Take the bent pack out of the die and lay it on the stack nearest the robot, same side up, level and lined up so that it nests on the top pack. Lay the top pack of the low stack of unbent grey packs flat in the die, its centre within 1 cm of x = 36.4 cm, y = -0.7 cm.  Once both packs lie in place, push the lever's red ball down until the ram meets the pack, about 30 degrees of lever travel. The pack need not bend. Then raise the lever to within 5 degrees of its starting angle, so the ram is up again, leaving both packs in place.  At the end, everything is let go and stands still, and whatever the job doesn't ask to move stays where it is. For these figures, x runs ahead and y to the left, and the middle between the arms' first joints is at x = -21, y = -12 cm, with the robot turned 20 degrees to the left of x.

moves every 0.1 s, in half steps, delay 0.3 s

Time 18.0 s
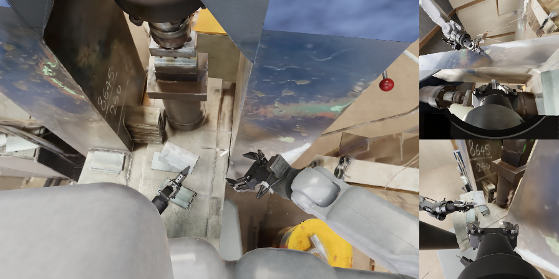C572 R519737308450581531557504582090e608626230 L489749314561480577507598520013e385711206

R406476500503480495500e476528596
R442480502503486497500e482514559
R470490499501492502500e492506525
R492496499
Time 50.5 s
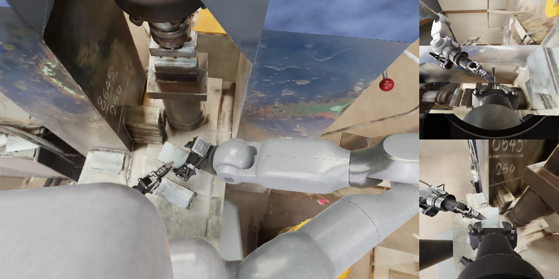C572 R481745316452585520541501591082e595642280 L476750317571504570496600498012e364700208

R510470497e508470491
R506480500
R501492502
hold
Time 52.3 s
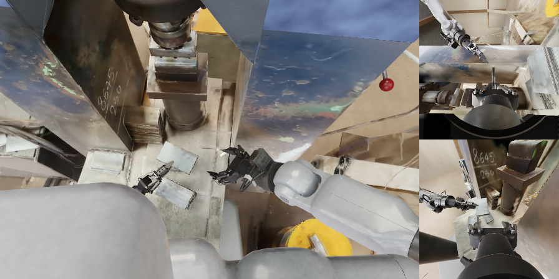C572 R516738308444576532558508581082e608627232 L476750317571504570496600499012e364700208

R628490416497504484500e452412402
R606486424497502484500e453422425
R579488439497500487500e459438448
R549492462498500491500e473462471
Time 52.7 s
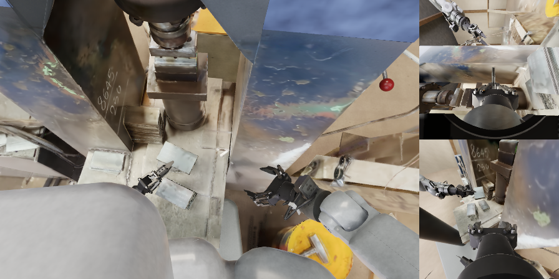C572 R541735292449579535560503580082e603612209 L476750317571504570496600499012e364700208

R524498485e488484489
R509500495
R504500499
hold
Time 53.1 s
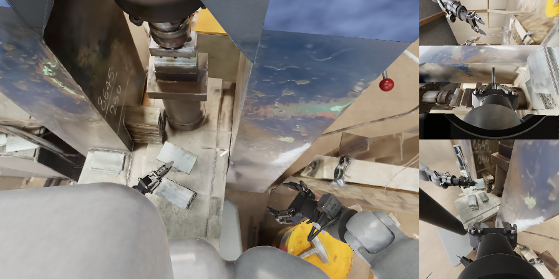C572 R551733284454582533560501580082e597603200 L476750317571504570496600499012e364700208

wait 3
L498458520500492500490
L495418538500486500490
L495388546503484497490
L495392544502484499490
L493392542499484498490
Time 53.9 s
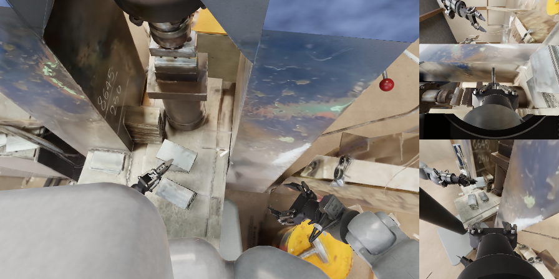C572 R552733284454582533560501580082e597602200 L475746320569505573495600498012e364700208

L493388545500484500490
L497388552502482499490
L501388557503482497490e538530518
L508404559503484497490
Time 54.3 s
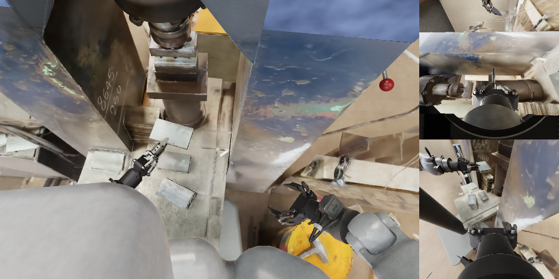C572 R552733284454582533560501580082e597602200 L473725330559506580495600497012e364700208

L510418562502482499490
L518430571501482502490
L529432575503482500490
L520462546502488499490
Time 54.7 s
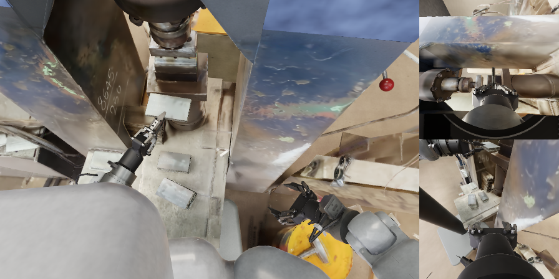C572 R552733284454582533560501580082e597602200 L473703344546505589496600496012e373707214

L509496514e521508509
L500516500
L500510500
L498508501
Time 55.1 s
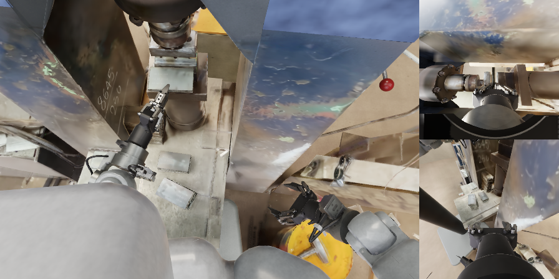C572 R552733284454582533560501580082e597602200 L477693354539503592498600498012e383713223

L498508501
L498506501
hold
hold
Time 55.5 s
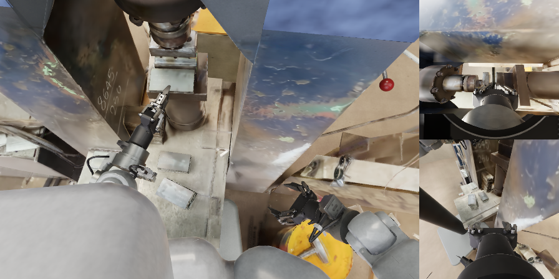C572 R552733284454582533560501580082e597602200 L477694354539504592497600497012e384713223

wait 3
L504500530
L510500559
L504496551
L502498546
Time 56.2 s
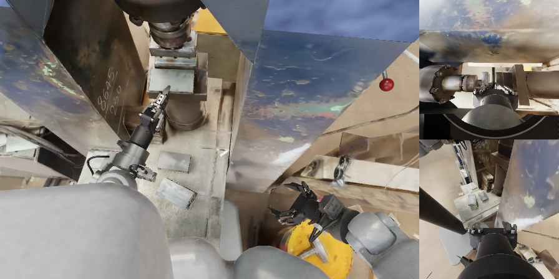C572 R552733284454582533560501580082e597602200 L477695355539504592497600497012e384713223

L504502546497500500490
L502496546
L501496538496500501490
L502498530493500501490
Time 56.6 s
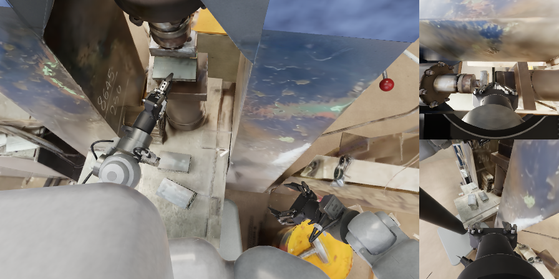C572 R552733284454582533560501580082e597602200 L478696365539505592497600496012e388714231

L501496526
L501496520497500500490e493492529
L502496512e488492526
L502496509496500501490
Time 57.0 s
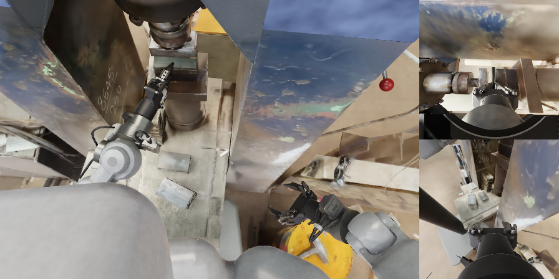C572 R552733284454582533560501580082e597602200 L478696372538509592496600492012e391714238

L504500507493502501490
L503496510493502501490
L502498509
L501500504
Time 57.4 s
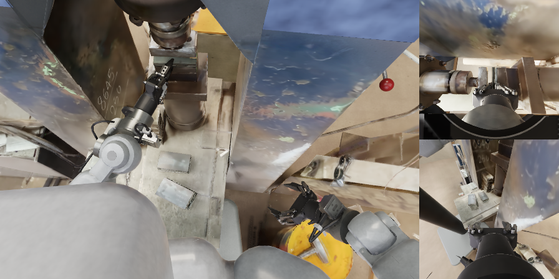C572 R552733284454582533560501580082e597602200 L478696374538512592496599489012e390713242

L501504502
L501506502
L500508500e490496506
L502506499e490496506
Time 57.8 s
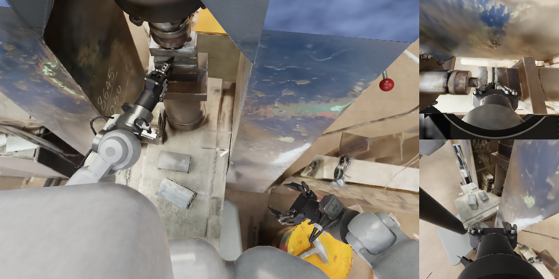C572 R552733284454582533560501580082e597602200 L478696375538514591496599487012e390713244

L502506499
L502506499
L502506499
L504506499
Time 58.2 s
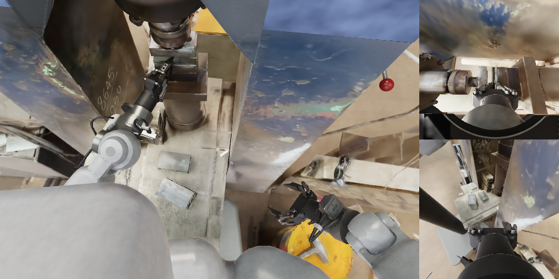C572 R552733284454582533560501580082e597602200 L478696375538513591496599487012e389713244

L502506499
L502506499
L502504499
L502504499
L502504499
L502504499
L502504499
L502504499
L502504499
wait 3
L502502499500500500514
L502502499500500500511
L498502501500498500508
L497506500
L496504498
L495504494
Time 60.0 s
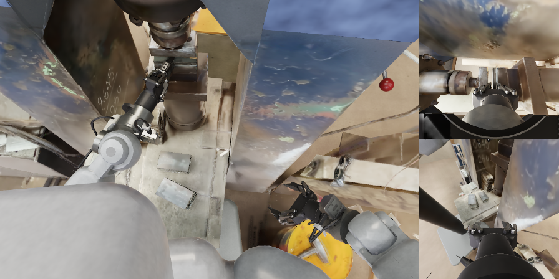C572 R552733284454582533560501580082e597602200 L479695375538513591496599488019e389712244

L491504486
L487504482
L481502471499500498505
L479500463499500498505
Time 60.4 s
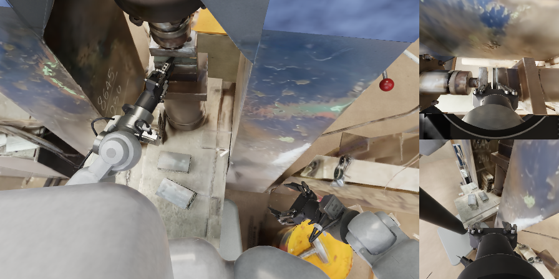C572 R552733284454582533560501580082e597602200 L478696374538513591496599487020e388712243

L472492451500498500513
L470478449503498500510
L474478454504500499506
L484480474e499502464
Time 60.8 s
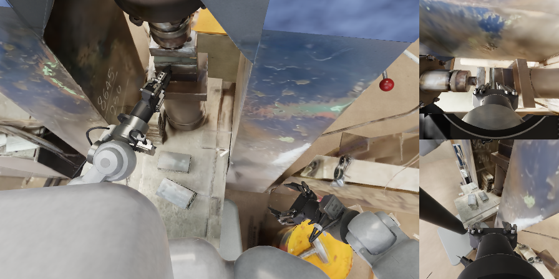C572 R552733284454582533560501580082e597602200 L476698367539515591496599485026e385712238

L485478482502498499517e508506470
L483476480502498499517
L485474482503498497511
L487478485
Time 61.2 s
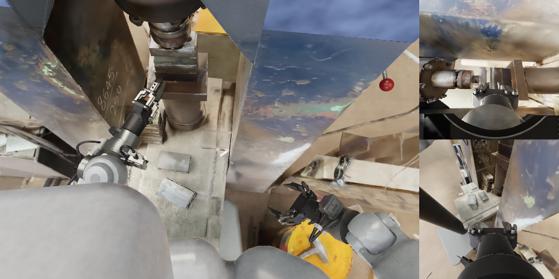C572 R552733284454582533560501580082e597602200 L472696359539515591495599485039e380711229

L488480489
L488482492
L489484493e507502484
L489484493e509504482
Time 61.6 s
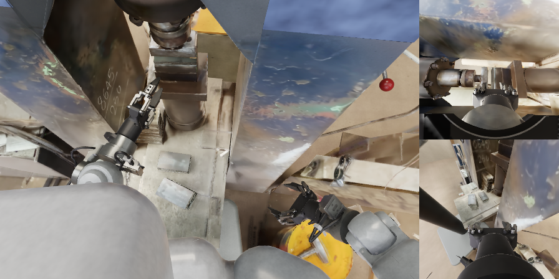C572 R552733284454582533560501580082e597602200 L470694355539515591496599485050e380711226

L489484493
L489482493
L492486496
L493488501
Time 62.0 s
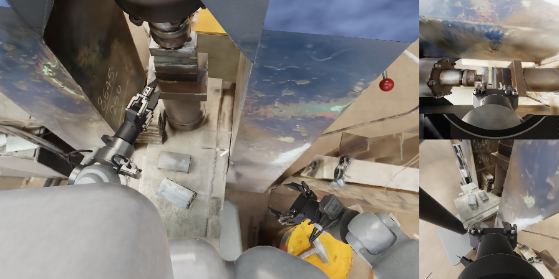C572 R552733284454582533560501580082e597602200 L469693353539515591496599485050e380711223

L493490504
L494488502
L494488502
L497492503
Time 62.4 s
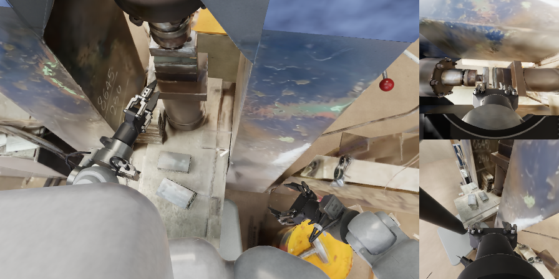C572 R552733284454582533560501580082e597602200 L469692352539515591496599485050e380711223

L497496503
hold
hold
hold
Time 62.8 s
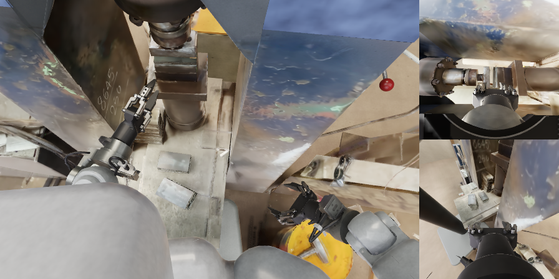C572 R552733284454582533560501580082e597602200 L468691352538514591496599486050e380711223

hold
R507500502500502500500e500498500
R526498507497508497500e497492500
R556494513495518494500e492480499
R585488520492526491500e487470500
R609480524493532488500e483462501
R627468527493536488500e478454502
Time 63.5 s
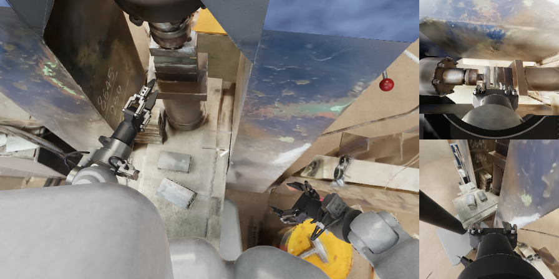C572 R555733285457583534563501577082e596601200 L468691352538514591496599486050e380711223

R639456529491542486500e474446506
R646442531493544485500e471440512
R642424535496542485500e466436515
R637410539496542485500e463434521
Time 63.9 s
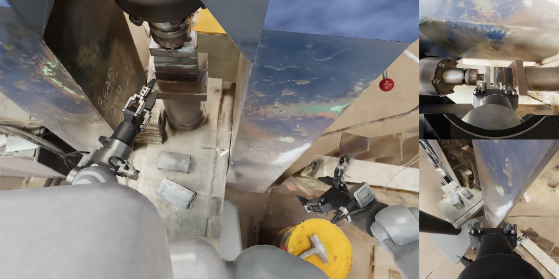C572 R577727290471588538581501559082e592593200 L468691352538514591496599486050e380711223

R625398546498542488500e461434528
R604388556501540492500e460434533
R583382561502534493500e457436539
R556380570503530495500e457440542
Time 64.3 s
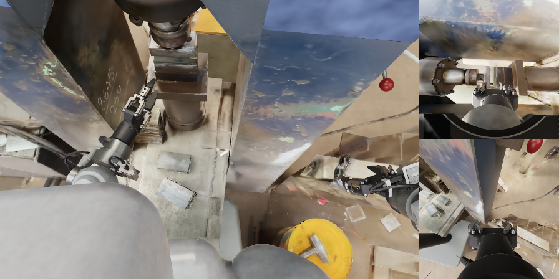C572 R603711297491591541595496530082e586581204 L468691352538514591496599486050e380711223

R533386574503524497500e458446546
R509392579504518502500e459450547
R490404579505516503500e460456546
R476416575504512505500e465464542
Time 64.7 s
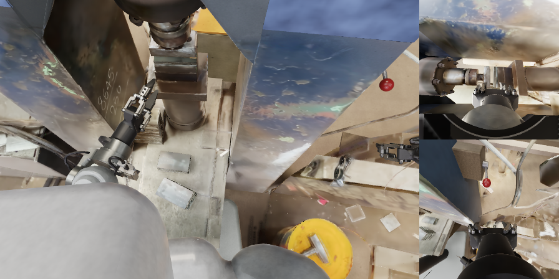C572 R617685312504590544600494502082e577568212 L468691352538514591496599486050e380711223

R469432565504506505500e470470539
R467446557504504505500e473476533
R470464539e479484525
R482480523500502500500e489490515
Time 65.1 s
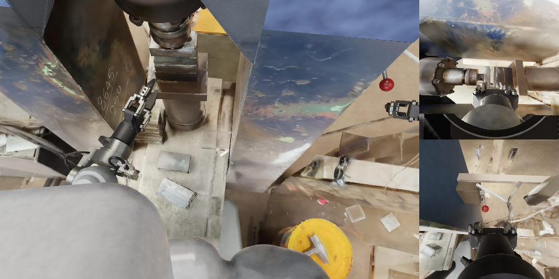C572 R613669326505588547600498493082e570561219 L468691352538514591496599486050e380711223

R495492509e495496507
hold
hold
hold
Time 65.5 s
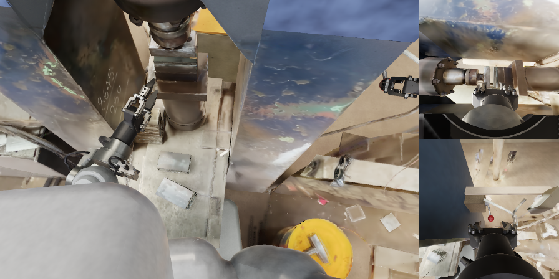C572 R608662333504588548600500491082e567558224 L468691352538514591496599486050e380711223

hold
R500512506498500501492
R500522513500500500492
R499528514500500500486e488490544
R496530514500498503491e481484552
R503530503497500500494
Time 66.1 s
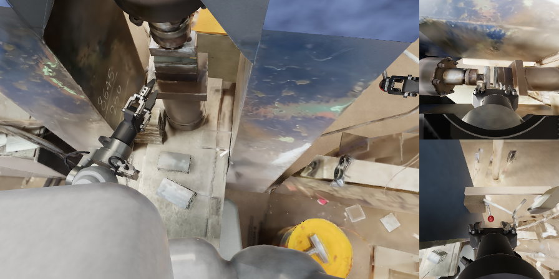C572 R609663334504588548600500491078e567558225 L468691352538514591496599486050e380711223

R505524506497500500484
R499522508498500501485
R499520511500500500491e494496531
R499518508e490494532
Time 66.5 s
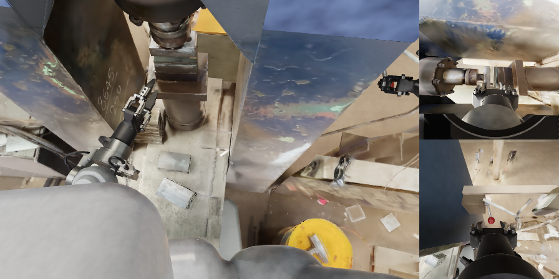C572 R609668337504588548600501491064e565556233 L468691352538514591496599486050e380711223

R501518502
R501516504
R500514506
R500512506
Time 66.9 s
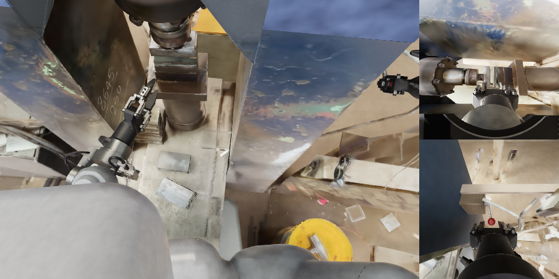C572 R609672339504588548600500491053e565556237 L468691352538514591496599486050e380711223

R500510506
R500510506e497500518
R500510506e495498519
R501510502
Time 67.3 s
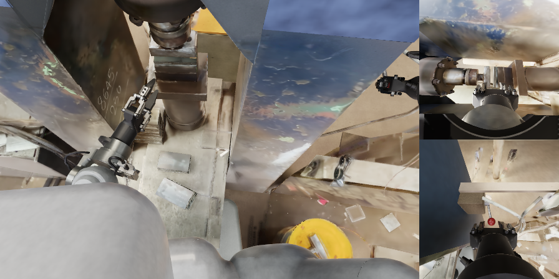C572 R609674339504588548600500491053e566557239 L468691352538514591496599486050e380711223

R501508504
R500510506
R500510506
R500508503
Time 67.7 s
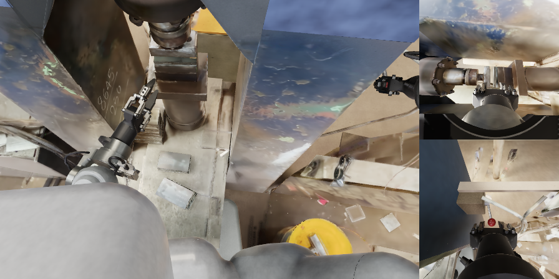C572 R609675340504588548600500491053e565557242 L468691352538514591496599486050e380711223

R500508506500500500494
R500508506500500500494
R500510506501500502495
R501508504
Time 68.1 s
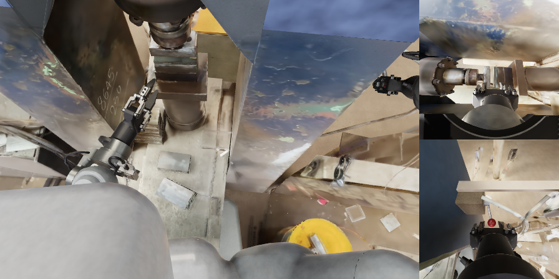C572 R609677341504588547600500491052e566557243 L468691352538514591496599486050e380711223

R500504503
R500502500
R500502500500500500492
R500502500500500500492
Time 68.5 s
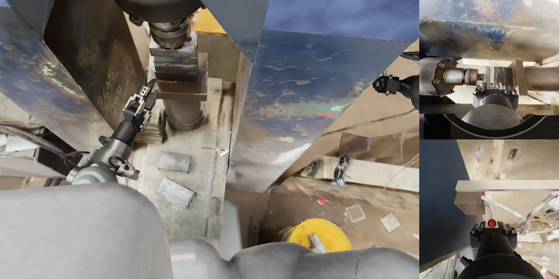C572 R609678342504588548600501491046e567558244 L468691352538514591496599486050e380711223

R500502500500500500483
R500502500500500500483
R500500500500500500483
R498500501500500500483
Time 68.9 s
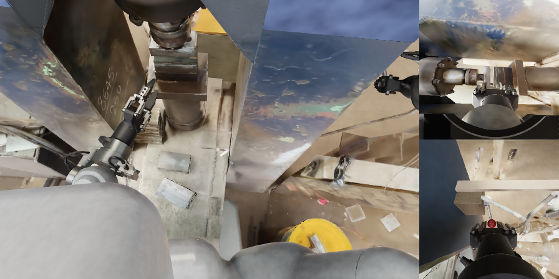C572 R609678342504588548600501491037e567558244 L468691352538514591496599486050e380711223

R497500500500500500492
R500500500500500500492
R500500500500500500492
hold
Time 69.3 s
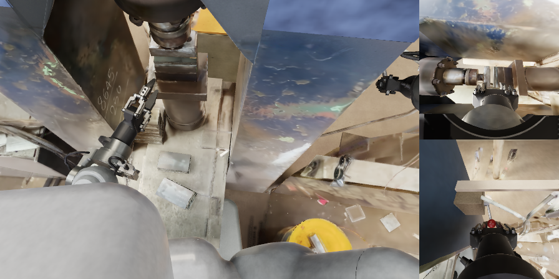C572 R609678342504588548600501491032e567558244 L468691352538514591496599486050e380711223

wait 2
R498502501
R498504501503500500490
R500508503506500500490
R498512504508500501490
R500516506510500499490
R500518506510500499490
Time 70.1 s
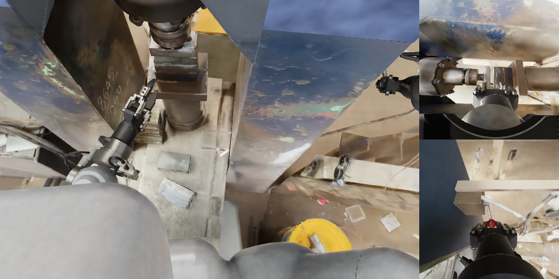C572 R609678342504587549600500491032e568558243 L468691352538514591496599486050e380711223

R500518506510500499490
R500518506510500499490
R498514504506500500490
R498512504506500500490
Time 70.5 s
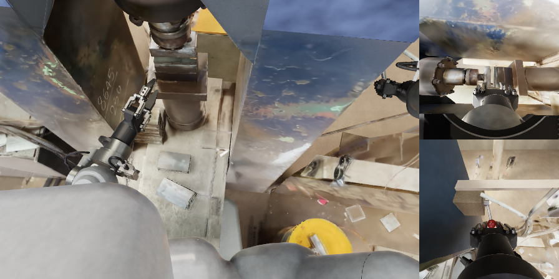C572 R609680343505584555600500491032e570559242 L468691352538514591496599486050e380711223

R500512506508500501490
R500512506508498501490
R500512506506500500490
R500512506506500500490
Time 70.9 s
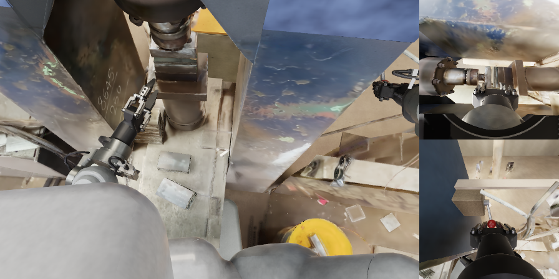C572 R609683344505580560600500491032e572561241 L468691352538514591496599486050e380711223

R500512506506500500490
R500510503
R500510503506500500490
R500510506507500499490
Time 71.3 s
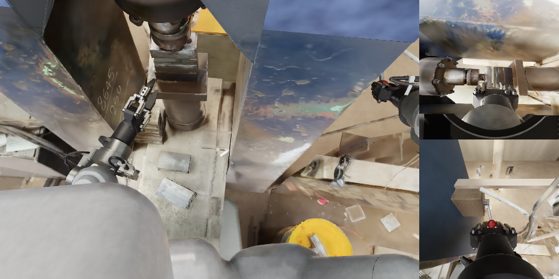C572 R609684345505578563600500491032e574563241 L468691352538514591496599486050e380711223

R498510504
R498510504504500499490
R500510506506500500490
R500510506504500502490
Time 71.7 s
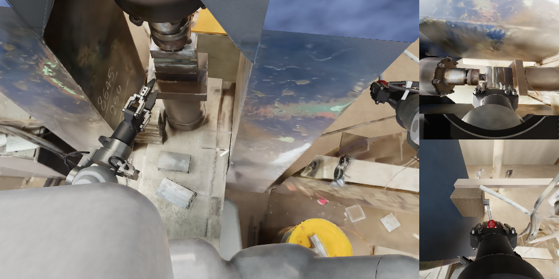C572 R610685346506575566600500491032e576564240 L468691352538514591496599486050e380711223

R498508504504500502490
R500508503
R500506503503500500490
R498506501
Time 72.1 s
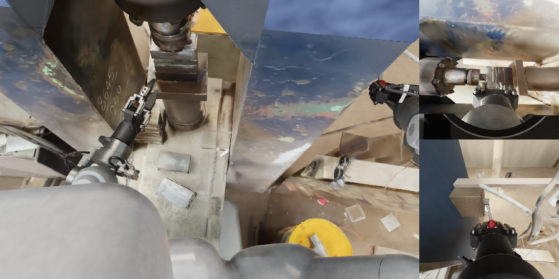C572 R610687347506572569600500491032e578565241 L468691352538514591496599487050e380711223

R498504501
R498504501
R500504500
hold
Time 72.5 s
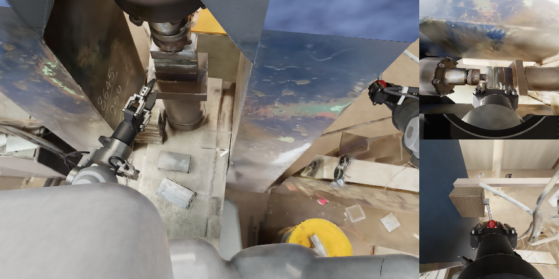C572 R610687347506572570600500491032e579566241 L468691352538514591496599487050e380711223

R498504501
R498504501
R500504500
hold
R498504501
R498504501
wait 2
R498504501
R500506503503500500490
R500506503
R500506503503498500490
R498506501
R498504501
hold
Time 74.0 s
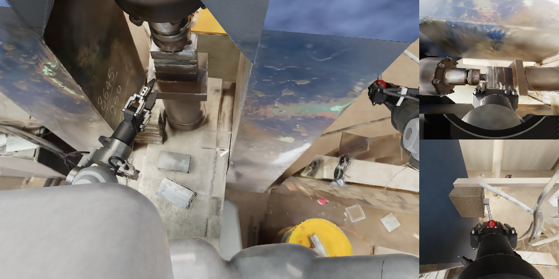C572 R610687348506570571600500491032e579567241 L468691352538514591496599487050e380711223

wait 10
R498504501
R500506503503500500490
R498506504
R500506503
R500506503
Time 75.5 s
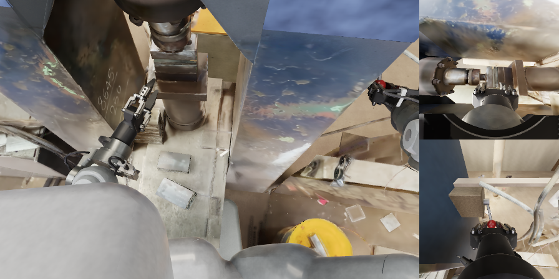C572 R610688348506569572600500492032e580567241 L468691352538514591496599487050e380711223

R500506503
R500506503
R500506503
R500506503
R500506503
R500506503
R500506503
R500506503
R500506503
R500506503
R500506503
R500506503
R498504501
R499502498498500501490
R498500494496500501490
R498498491493500501490
R498494488490500501490
R497490487488500502490
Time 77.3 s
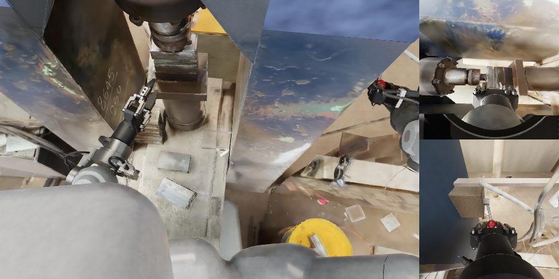C572 R610688348506570571600500491032e580567241 L468691352538514591496599487050e380711223

R498488486488498502490
R498488486488498502490
R497486487490500501490
R497486487489500499490
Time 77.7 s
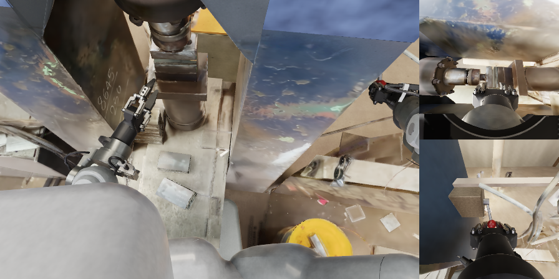C572 R610687347506574567600500491032e578565241 L468691352538514591496599487050e380711223

R498486488487498500490
R498484488488498502490
R499484490490500501490
R498482491490500501490
